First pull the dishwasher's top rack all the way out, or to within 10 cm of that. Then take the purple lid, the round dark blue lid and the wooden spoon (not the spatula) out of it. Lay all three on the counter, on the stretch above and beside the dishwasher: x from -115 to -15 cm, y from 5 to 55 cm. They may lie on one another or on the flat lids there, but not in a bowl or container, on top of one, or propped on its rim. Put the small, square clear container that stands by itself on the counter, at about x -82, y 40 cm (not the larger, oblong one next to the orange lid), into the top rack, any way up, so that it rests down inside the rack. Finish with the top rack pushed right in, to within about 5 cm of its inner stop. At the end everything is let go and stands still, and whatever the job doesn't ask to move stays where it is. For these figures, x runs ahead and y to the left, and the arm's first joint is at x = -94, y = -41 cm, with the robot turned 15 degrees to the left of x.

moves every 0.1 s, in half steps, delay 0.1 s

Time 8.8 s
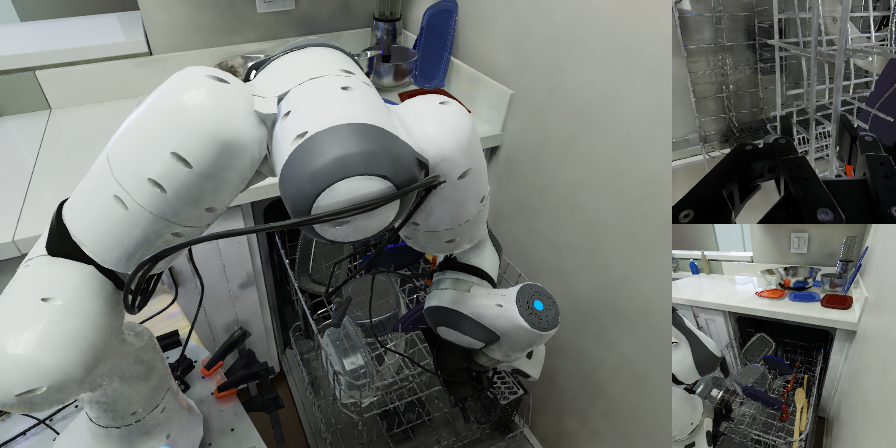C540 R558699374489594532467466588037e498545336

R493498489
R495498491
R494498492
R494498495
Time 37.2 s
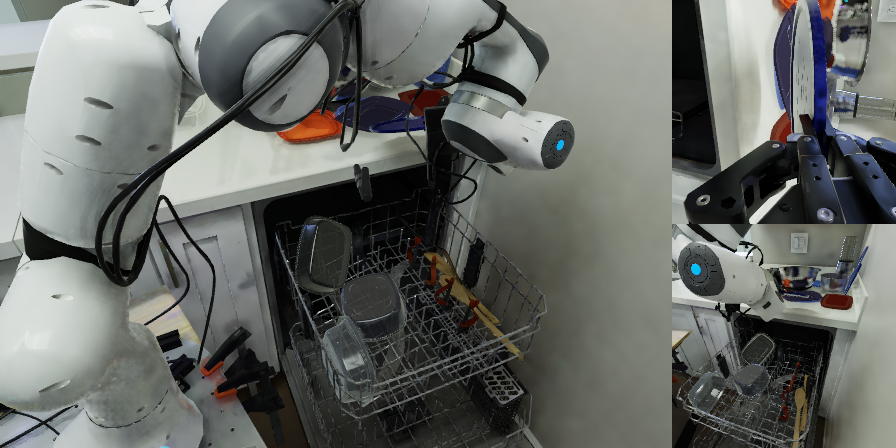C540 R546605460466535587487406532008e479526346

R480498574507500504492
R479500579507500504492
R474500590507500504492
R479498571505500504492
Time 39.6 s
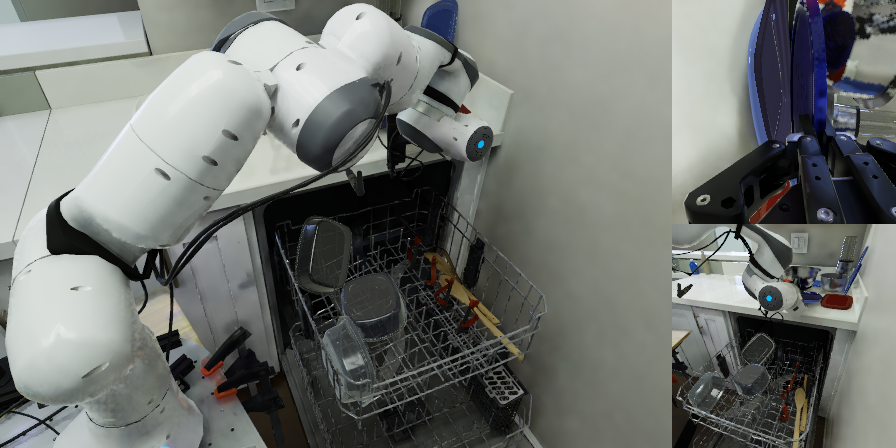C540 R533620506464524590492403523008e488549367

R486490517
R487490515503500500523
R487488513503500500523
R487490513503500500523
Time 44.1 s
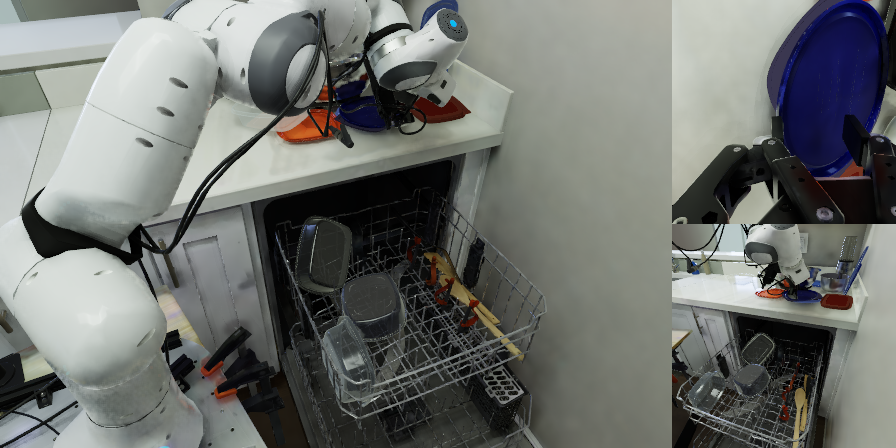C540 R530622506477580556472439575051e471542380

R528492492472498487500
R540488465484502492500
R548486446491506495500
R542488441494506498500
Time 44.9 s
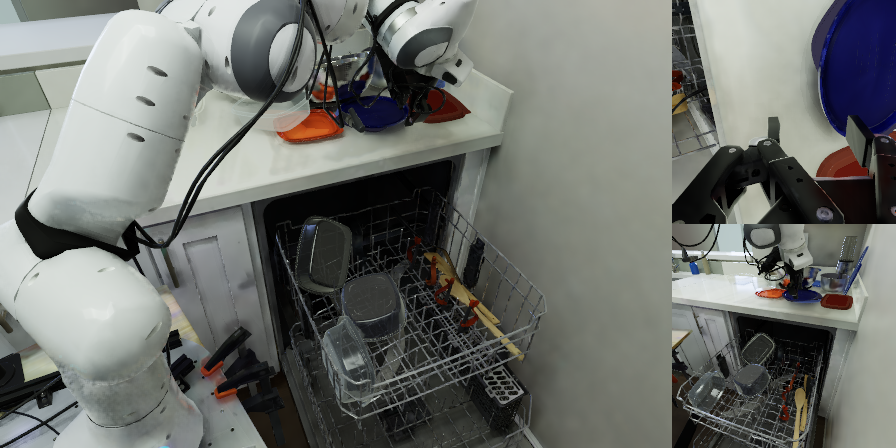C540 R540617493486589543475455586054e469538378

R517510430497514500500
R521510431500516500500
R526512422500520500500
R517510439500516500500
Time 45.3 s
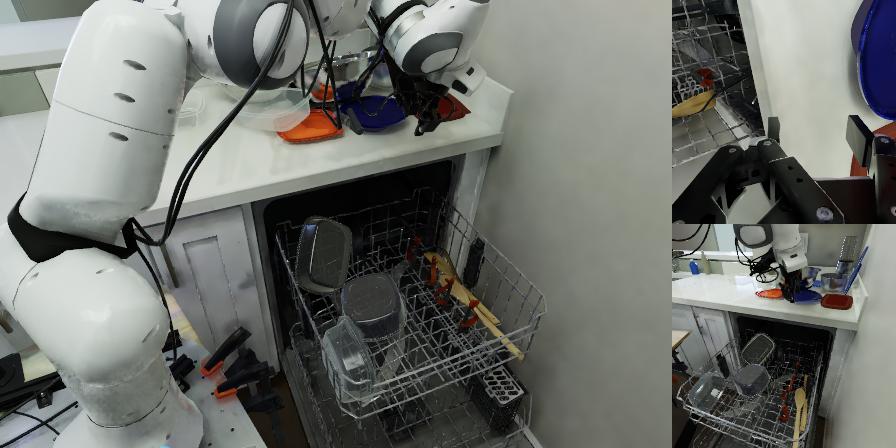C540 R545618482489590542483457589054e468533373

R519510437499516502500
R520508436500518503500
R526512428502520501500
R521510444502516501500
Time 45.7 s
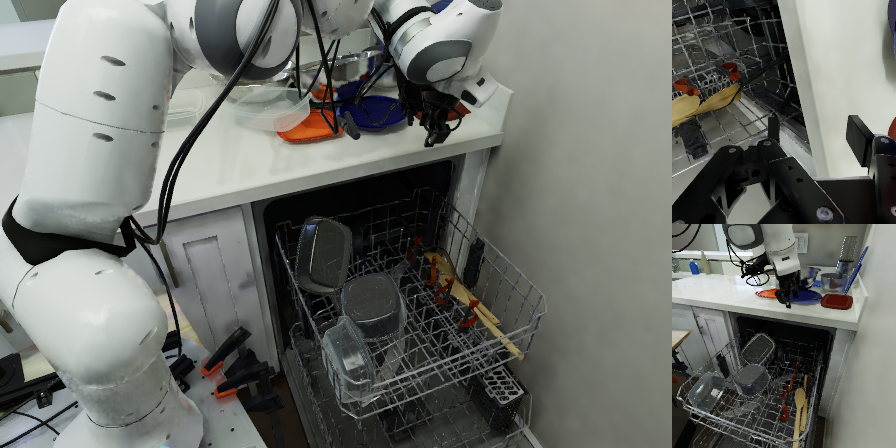C540 R550619470492591540491459591054e467528369

R522514443502520501500
R523518444502522501500
R529524438502526501500
R520520451502520501500
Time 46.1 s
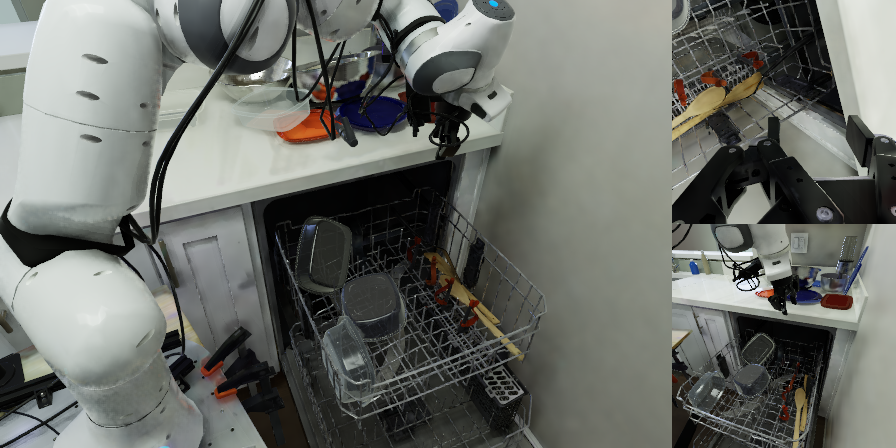C540 R555621459496592539502461592054e466526365

R523526451502524501500
R525532451502526501500
R531538448500530500500
R533550444499534502492
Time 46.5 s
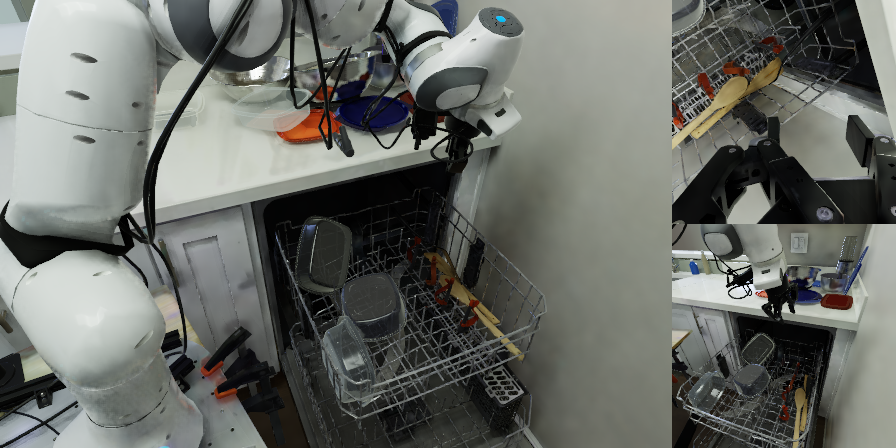C540 R560625450501593538514463592054e466524363

R535556446499536502492
R532554456499534502493
R533558460499534502500
R539564462499536502500
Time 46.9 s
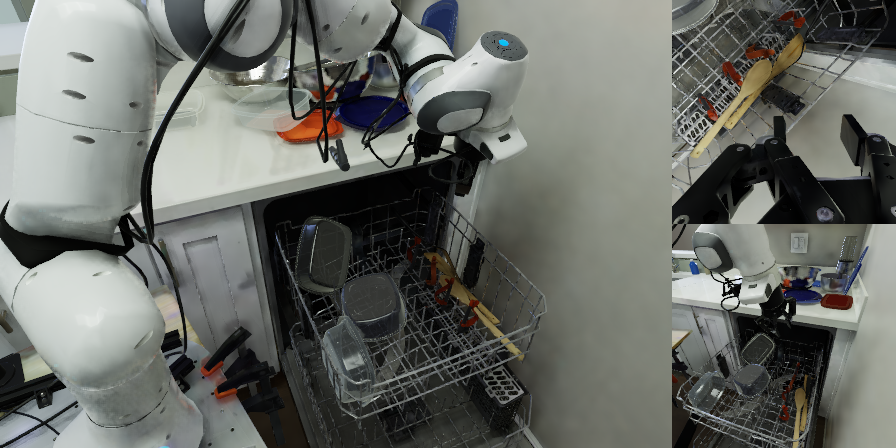C540 R565632439506594534532465588046e467524362

R538564470499532502500
R543572468497534500494
R547578466497536500494
R544572472497532497494
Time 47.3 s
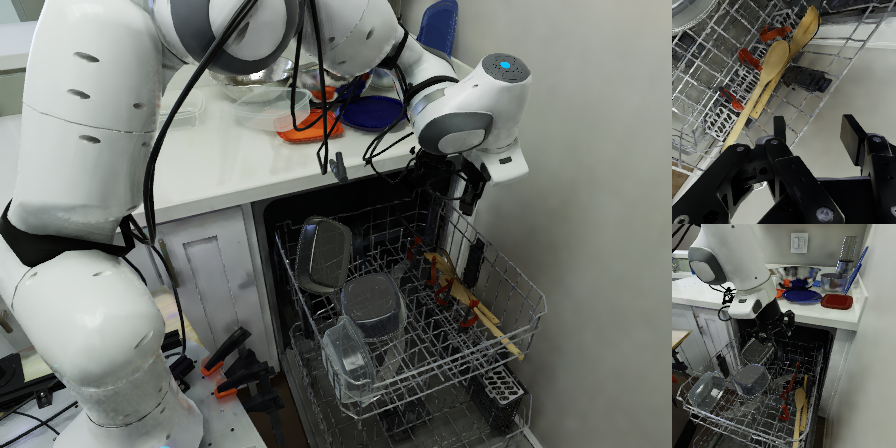C540 R570640431510595531548468582043e468526363

R547574469496532499500
R548576467496534499500
R544570472496532499500
R546574473496532499493
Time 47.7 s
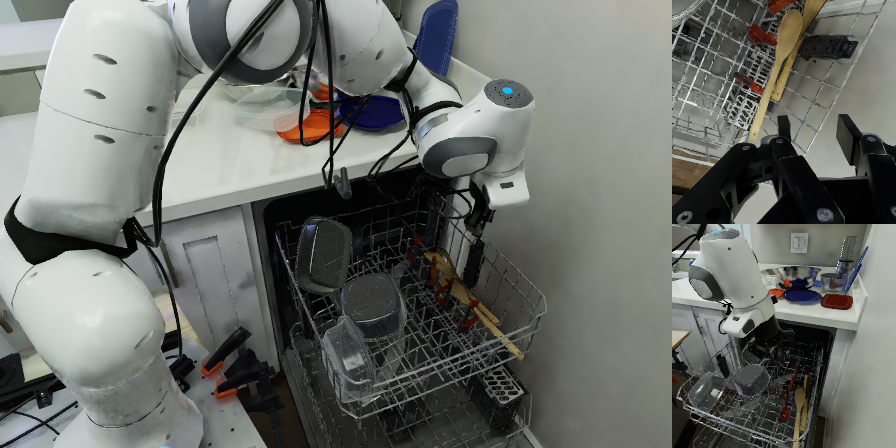C540 R575649422514596526563471572040e471529365

R547578474496532499493
R550578477497532497494
R553588484497526497500
R553596492497522497500
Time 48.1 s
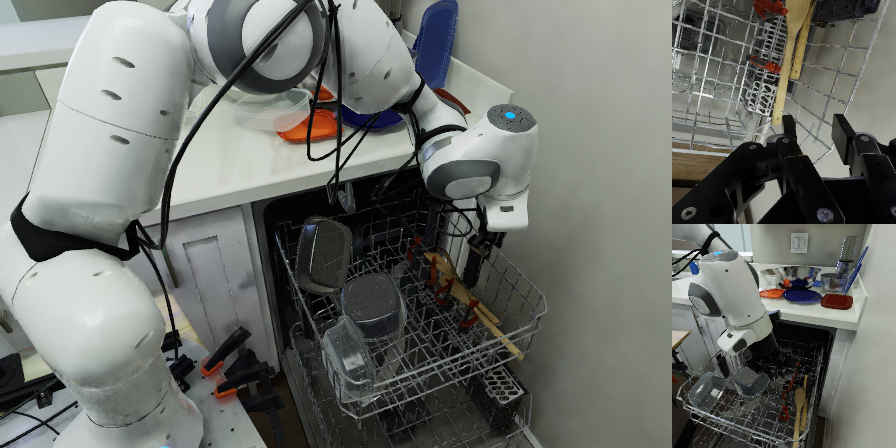C540 R579657414517597520575474560033e474534368

R554604498498518496500
R547586506498512496500
R545592512501508496500
R544596516
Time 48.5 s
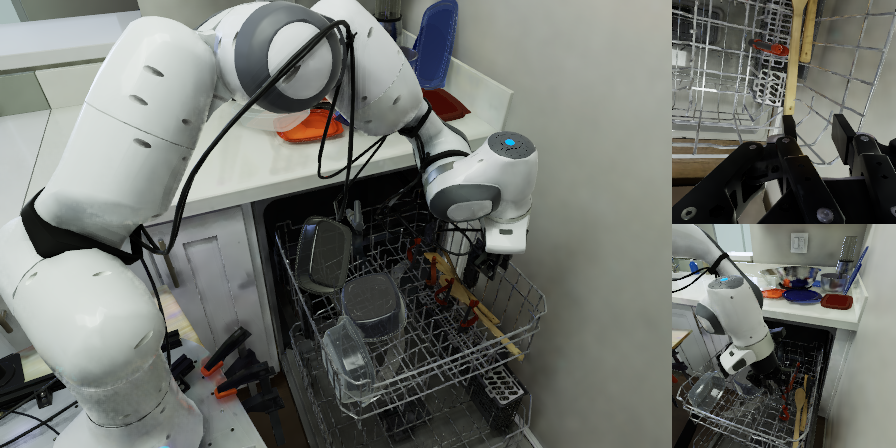C540 R583669410519597516581476553033e479541371

R544606519503502497500
R539590522
R538596524
R538602526
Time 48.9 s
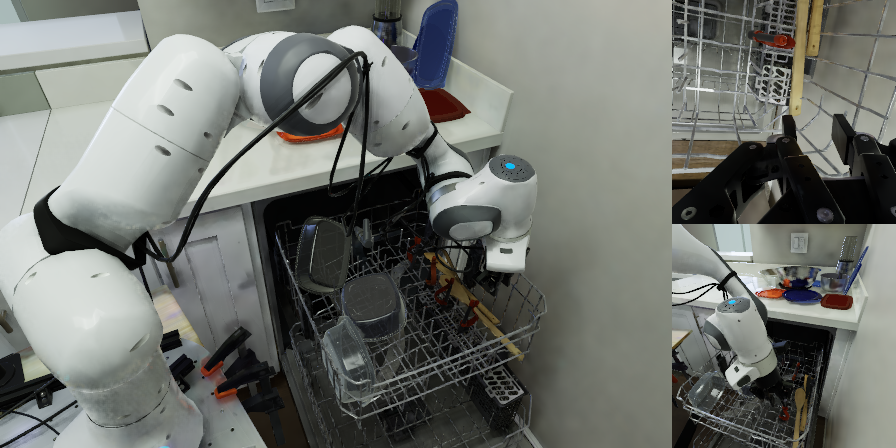C540 R586680408519597514582477551033e483549373

R535606527505498497500
R533608525505498497500
R531600526505496497500
R528588526505496497500
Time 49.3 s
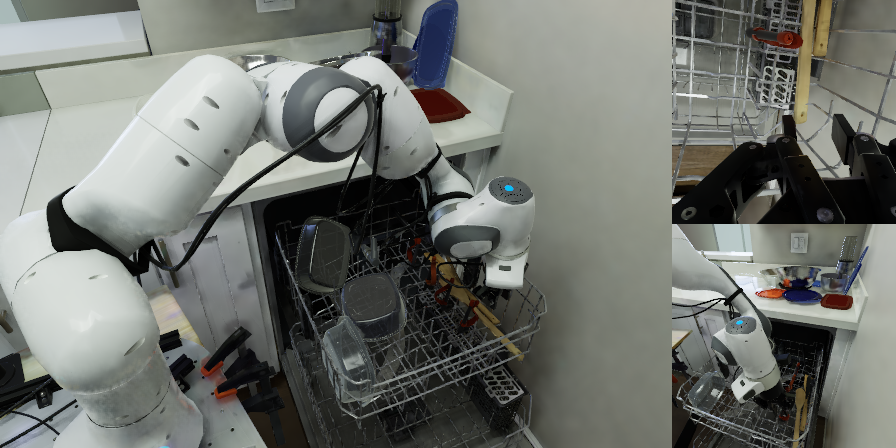C540 R589693408519597514583477551033e488559375

R525570526505496497500
R522560526507496495500
R519552527507496495500
R518548525505496497500
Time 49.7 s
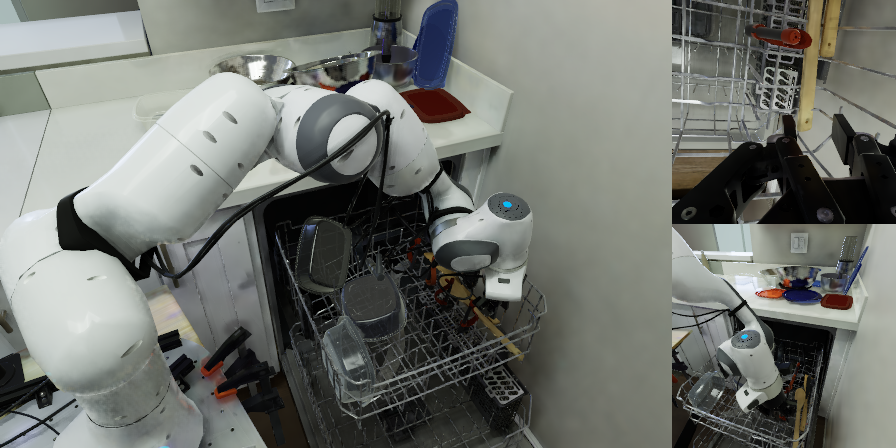C540 R590699409519597513583477551033e490565375

R515546523505496497500
R515546523505496497500
R513546522505496497500
R513548522505496497500
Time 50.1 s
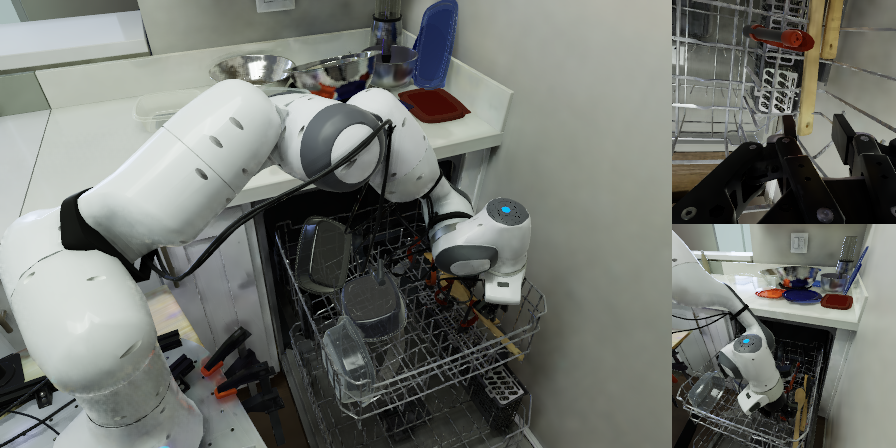C540 R591702409519597513583477551033e491568375

R513542522505498497500
R512536520505498497500
R512530520507498498500
R512528520507498498500
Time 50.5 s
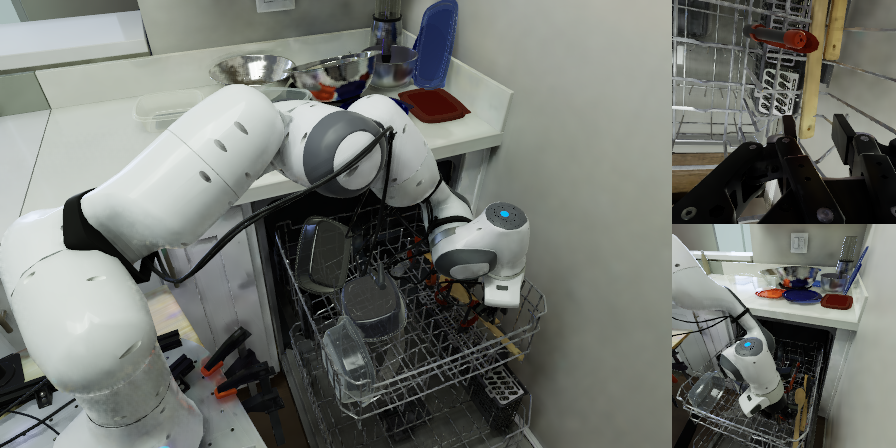C540 R591704409519597513582476551033e491570375

R510526519507498498500
R509526521507498498500
R509524518505496497500
R508518512
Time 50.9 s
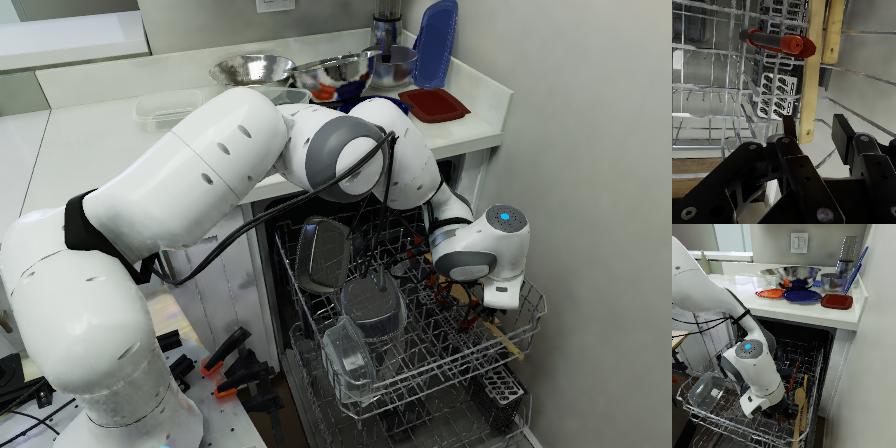C540 R591706411520597515583475550033e492572375

R506510508
R505500504
R502494501
R499492502
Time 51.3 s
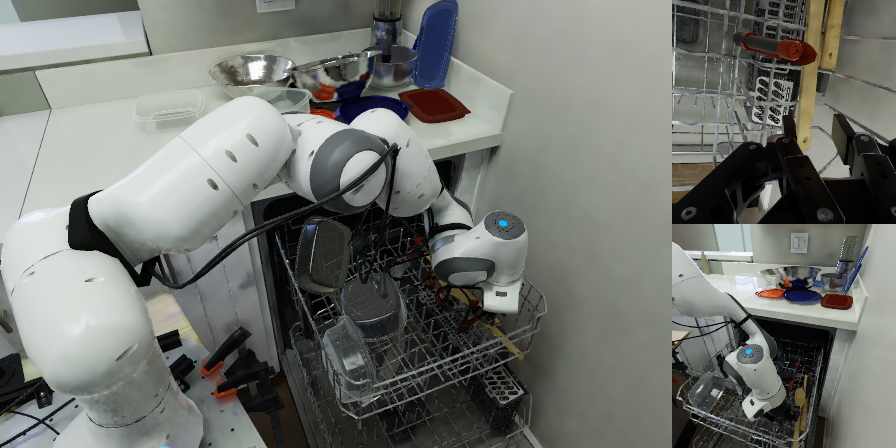C540 R593708412521596516582474551033e493575375

R496494499
R494494498
R494496498
R494496498
R494496498
R494496498
R494496498
R494496498
R494496498
R494496498
R494496498
R493498496
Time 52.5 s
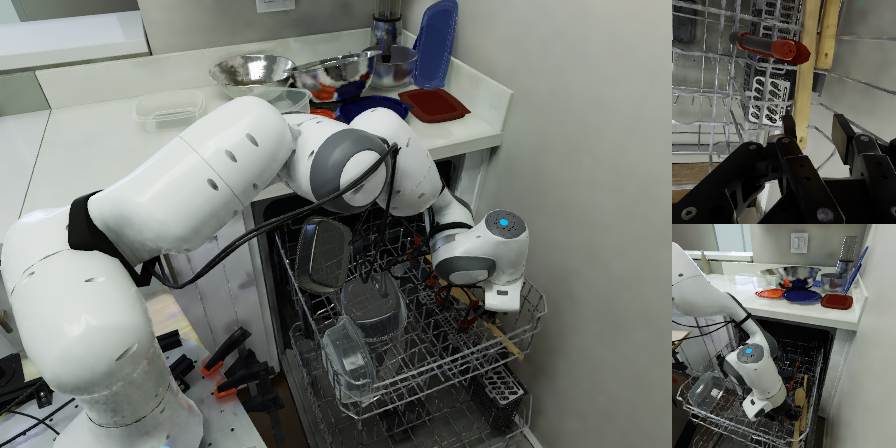C540 R593708412521596517581473552033e493575375

R494498498
R496500499
hold
hold
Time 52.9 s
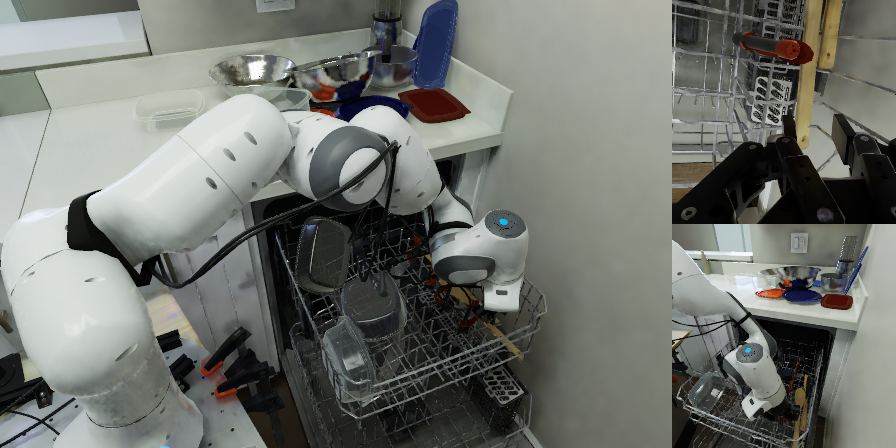C540 R592707412521596517582474551033e493574374

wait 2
R502506501
R503512503
R504516501
R506522502
R507526501500500503500
R510530501
R514534502
R519536503
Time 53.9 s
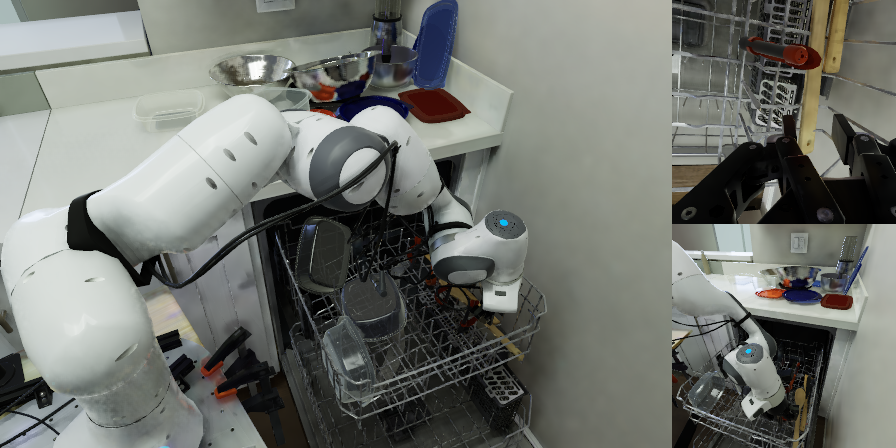C540 R591708412519597517582475552033e493574374

R522534505
R525534508
R526536509
R528536510
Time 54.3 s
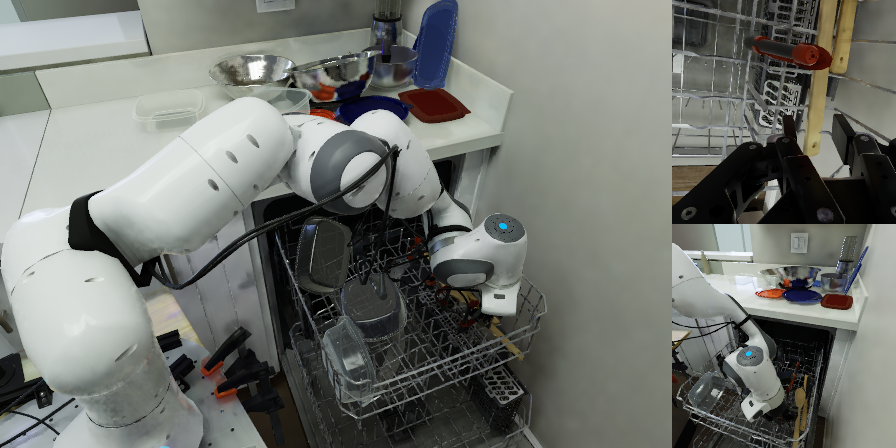C540 R590710411518597516582476552033e493576374

R528538510
R527538512
R527538512
R527538512
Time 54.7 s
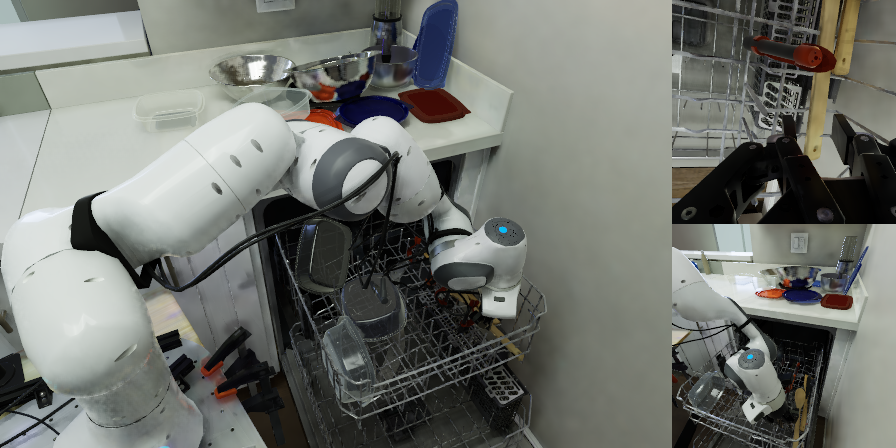C540 R591713412518597516582476552033e493578374

R527538512
R527538512
R528538510
R528538510
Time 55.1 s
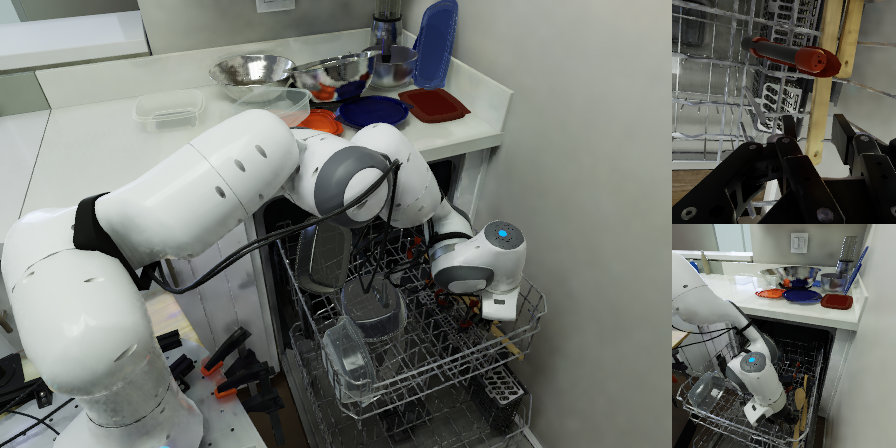C540 R592715412518597517581476553033e494581374

R528538510
R527540512
R525540511
R525540511
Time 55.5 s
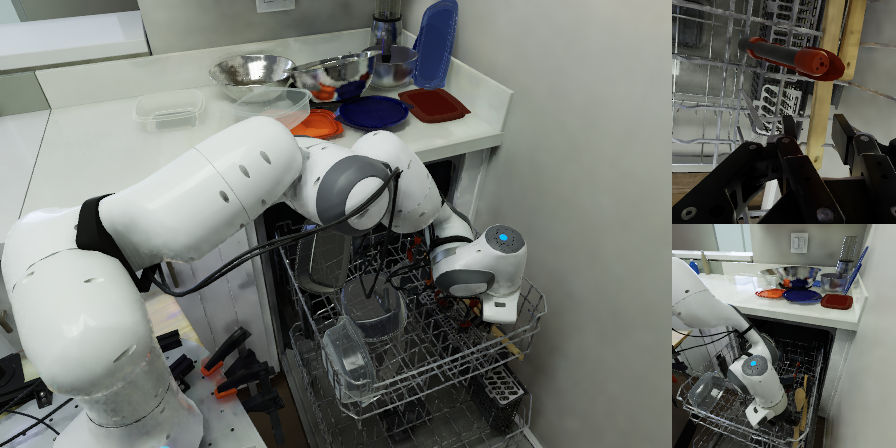C540 R592718413518597517581476553033e494584374

R525538511
R525538511
R526538509
R526538509
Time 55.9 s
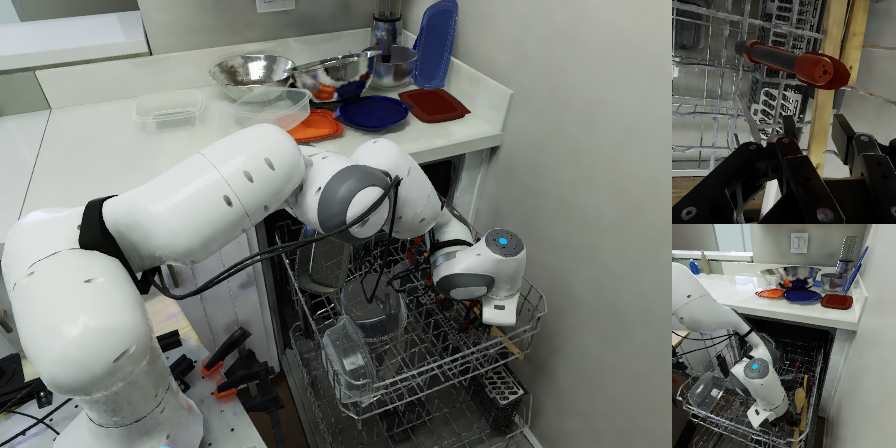C540 R593721414518597517581475553033e494588374

R528538507
R528538507
R528538507
R528538507
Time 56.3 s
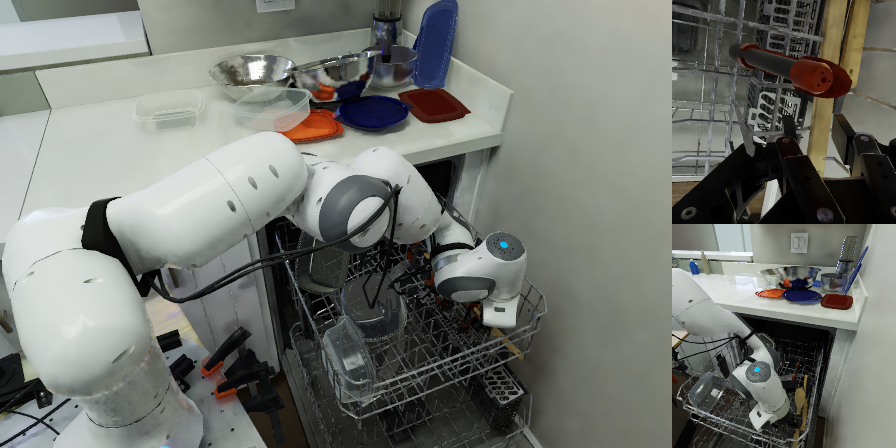C540 R594723415518597518582475552033e495591373

R528536507
R527536505
R527536505
R527536505
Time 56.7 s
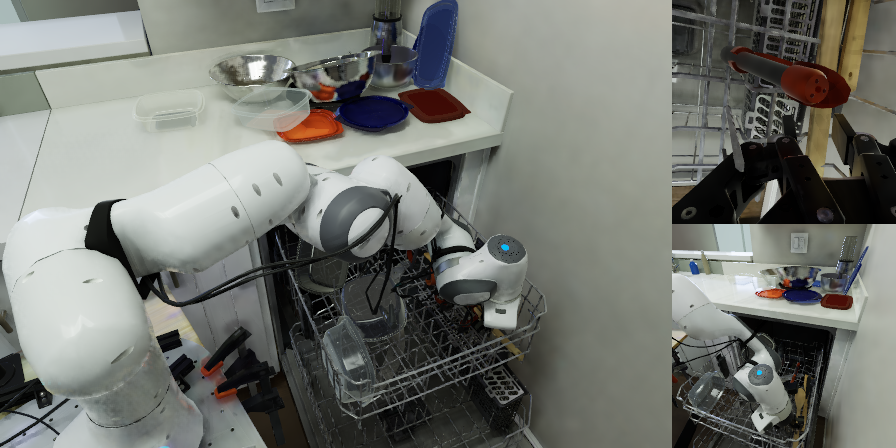C540 R595725416518597519582475552033e495595373

R526536506
R526538506
R525538508
R525538508
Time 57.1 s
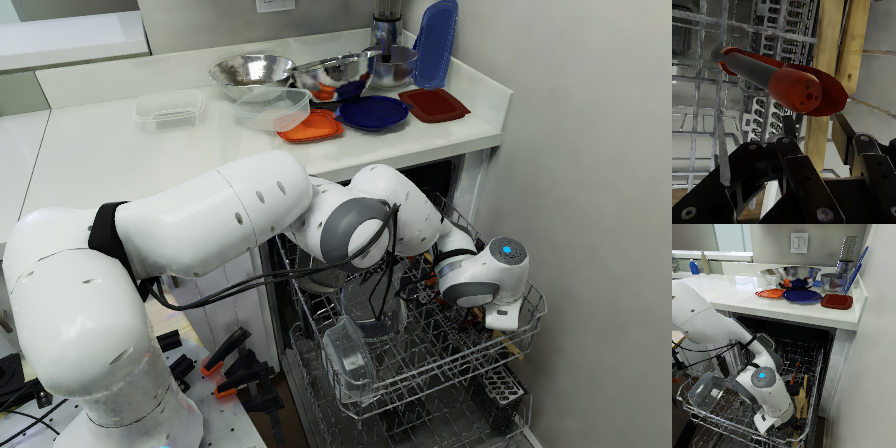C540 R597727417517597519582475552033e495600372

R525536508
R522532505497502495467
R517528504497502495467
R514524502497502497469
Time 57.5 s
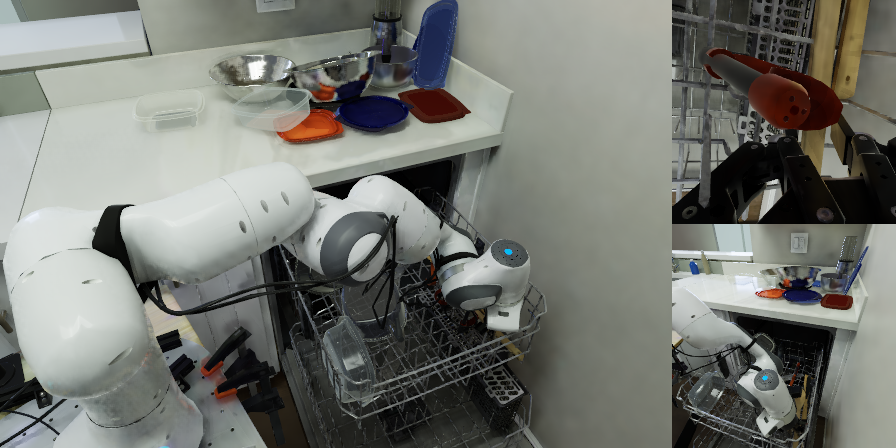C540 R598730418518597519582475552023e494605370

R510520501497502497485
R500500500500500500500
hold
hold
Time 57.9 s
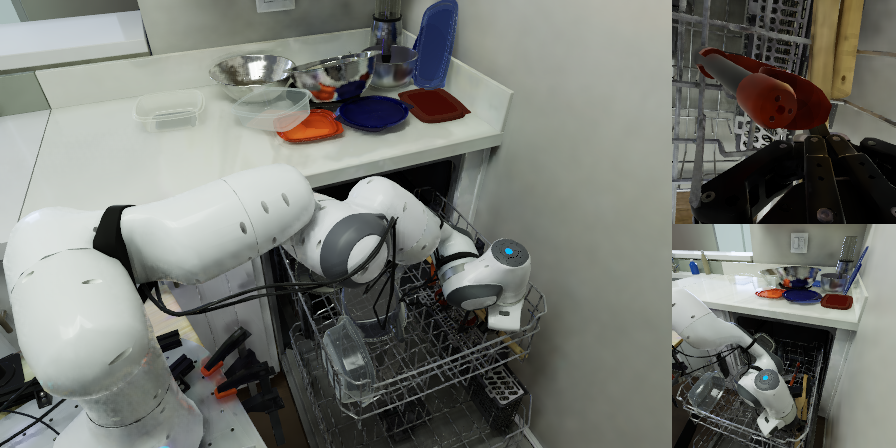C540 R599729418518597519582474552000e494605370

hold
hold
hold
hold
R498504499500500500533
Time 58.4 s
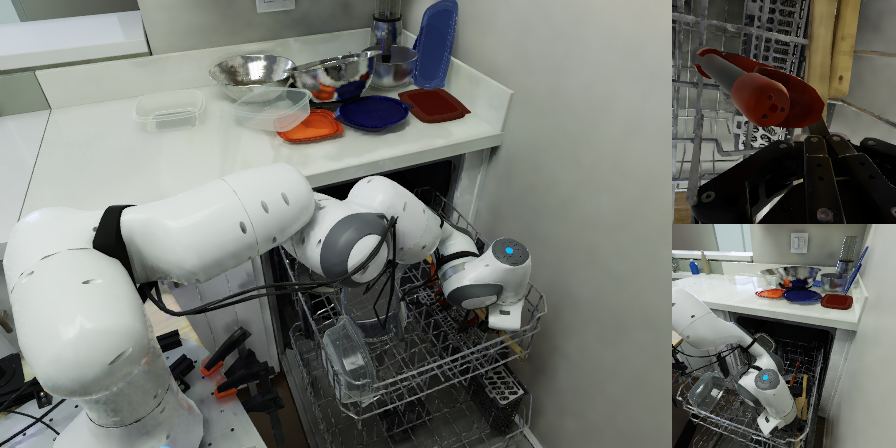C540 R599729418518596519582474552000e494605370

R498502499500500500533
R500502500500500500531
R500500500500500500518
R502500501500500500505
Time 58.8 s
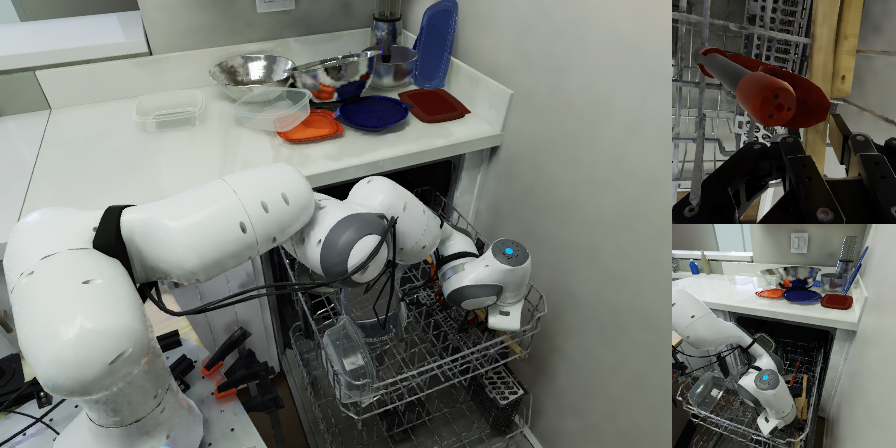C540 R599729418518597519582475552031e494605370

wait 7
R502506501
R504510501
R506514502498500499500
R509518502
R510524503497502497500
R512526502
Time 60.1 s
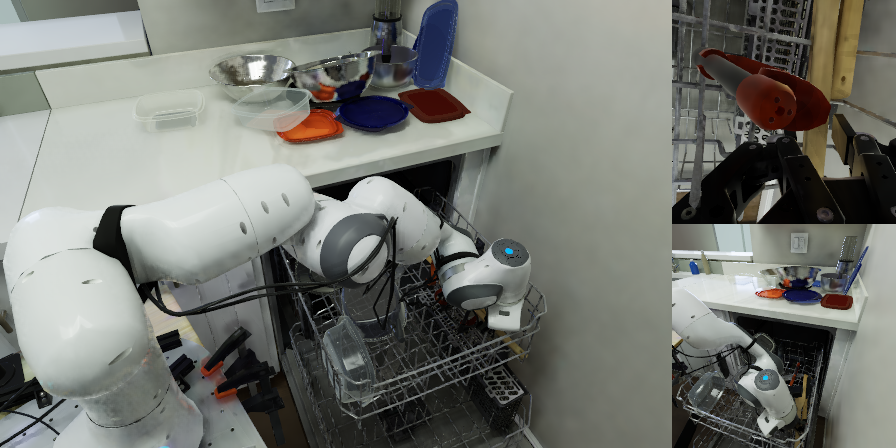C540 R599729418518597519582475552033e494606370

R513524500494502498500
R511520499
R511514499
R508512499
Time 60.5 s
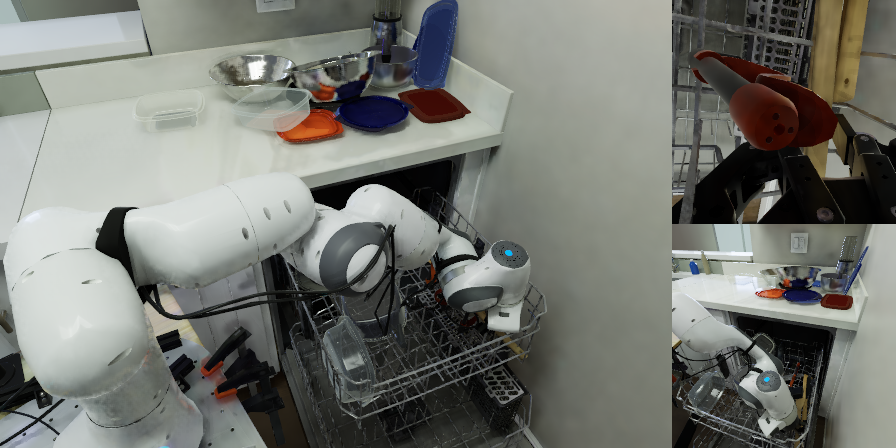C540 R599731418518597518582475552033e494609369

R507510498
R507510498
R508506499
R507502504
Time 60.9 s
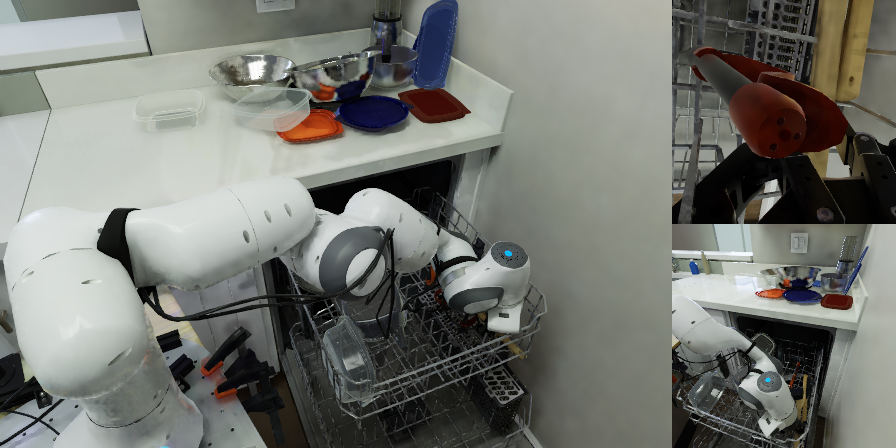C540 R599732418518597517582476552033e494611368

R506498505
R505496504
R503494503
R502496501
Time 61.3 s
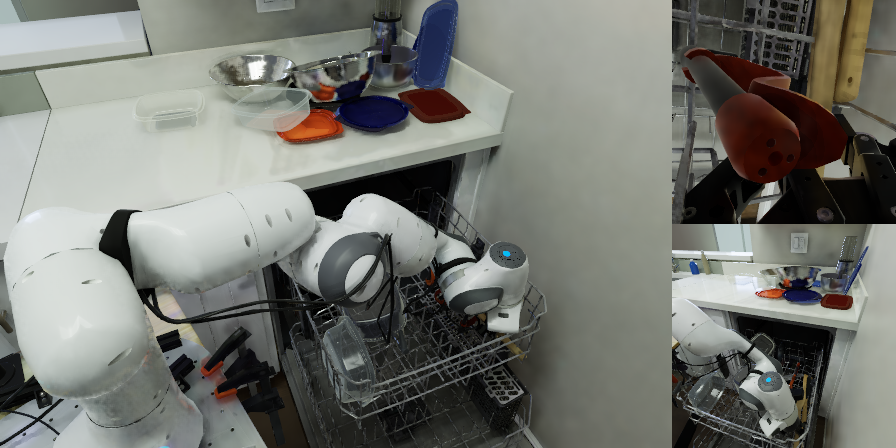C540 R600733418519597516582475552033e493613368

hold
hold
hold
hold
R498500499500500500467
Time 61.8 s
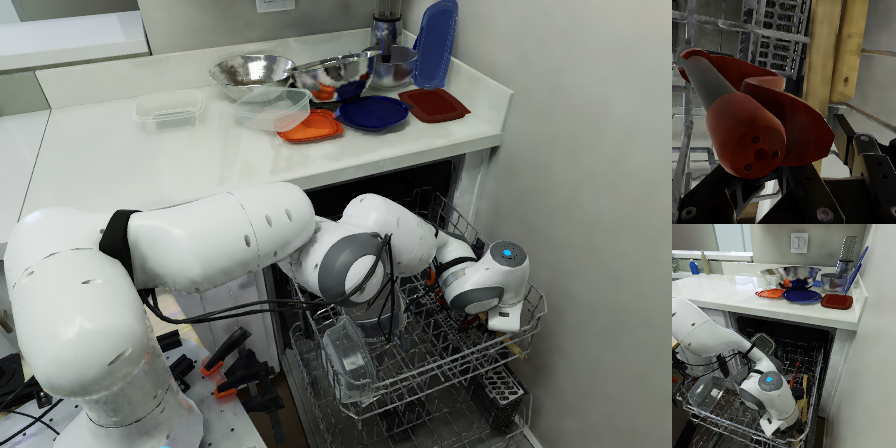C540 R600733418519597517582475552033e493613367

R498500499500500500467
R498500499500500500469
R498500499500500500479
R498500499500500500479
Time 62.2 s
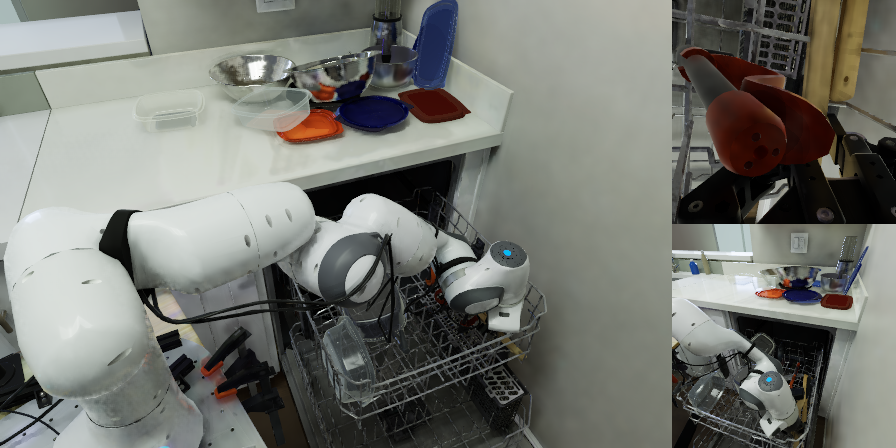C540 R601733418519597517582475552021e493613368

R498500499500500500479
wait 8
R493496499
R489492501
R483488502
R479484503
R476478504
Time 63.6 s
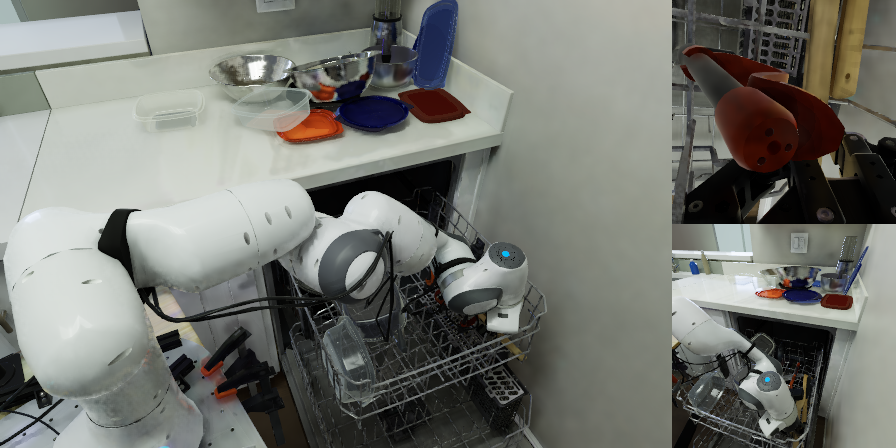C540 R600732418520597516582474551021e493611368

R475474502501496506490
R475468502502496507490
R479462500504496508490
R482458500504498508490
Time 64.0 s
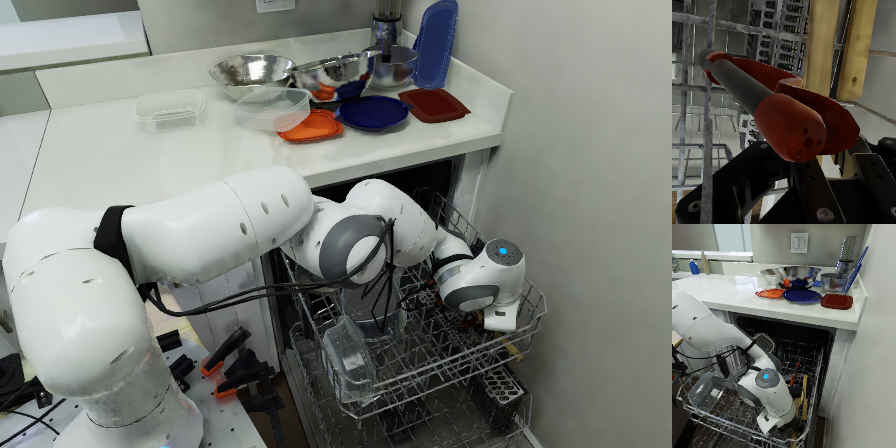C540 R598731417519597516582476552021e494606371

R483458502504498508490
R483458504503502505490
R483458504503502505490
R482458506503504505490e502440510
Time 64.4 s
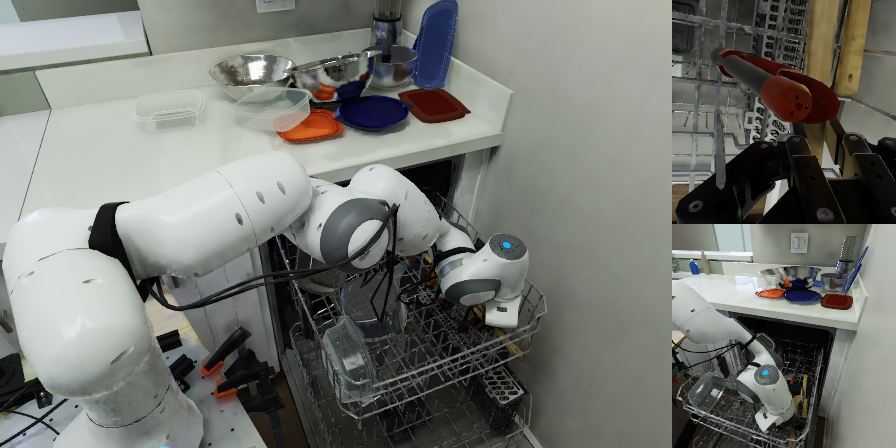C540 R596727417517597516583478552021e495599372

R484456507503506503490
R487450510503508500490
R489446509503510497490
R491440511502512494490
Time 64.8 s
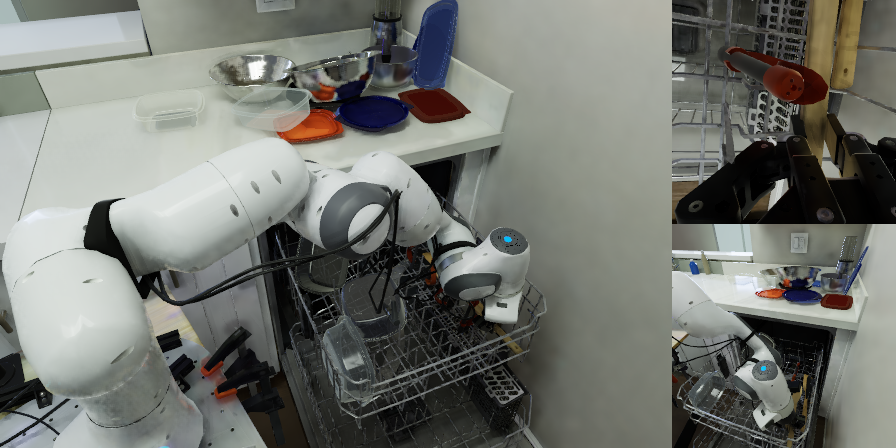C540 R595722416517597516584478550021e495593373

R491434511502512494490
R492426509501514496490
R495416509501516498490
R498406506501514498490
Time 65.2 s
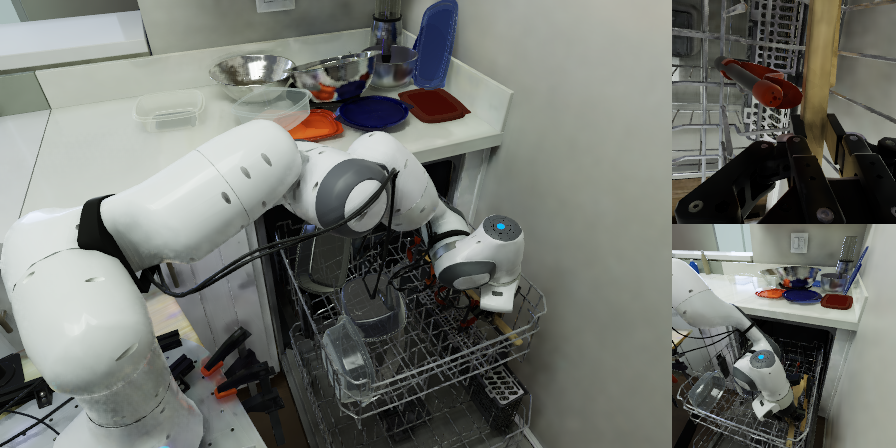C540 R594714419520597515585475546021e493584376

R499400504500512500490
R494382501500506500490
R490368497500502503490
R481352495500496503490
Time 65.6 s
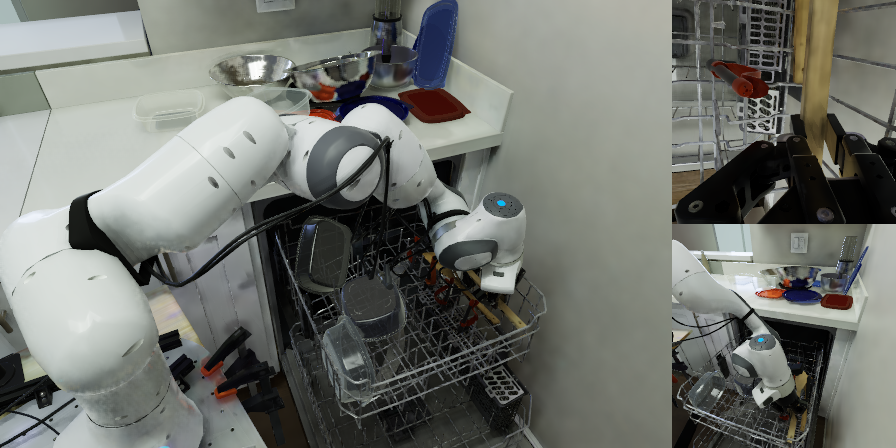C540 R595702420522596515586473544021e490574377

R475342495499490504490
R463338498499478504490
R452336499496470505490
R442338501495464503490
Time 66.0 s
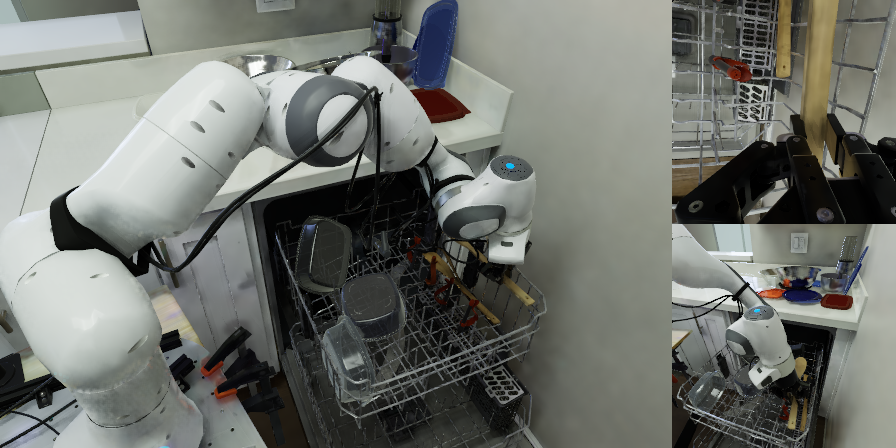C540 R593682422521596517583473549021e486558376

R433340502492458504490
R428342505492456504490
R428342508492454504490
R426346511493454502490
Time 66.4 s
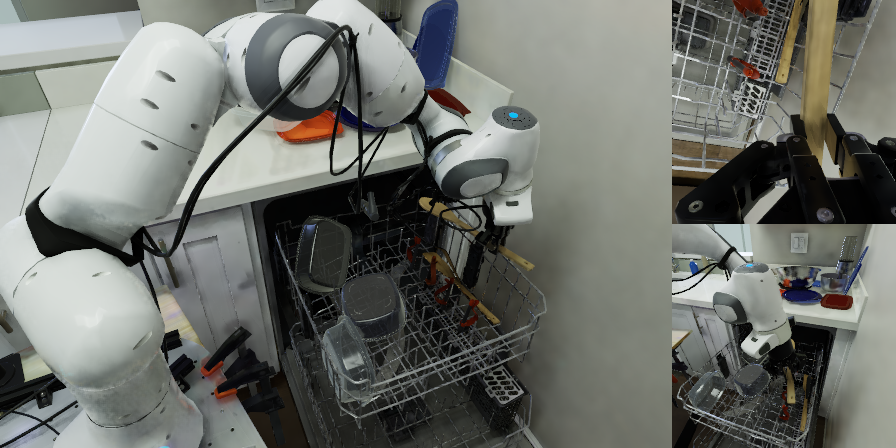C540 R584660424516597517571476566021e478541372

R424348512493452502490
R415358520493452502490
R409366525493452502490
R410390529494456501490
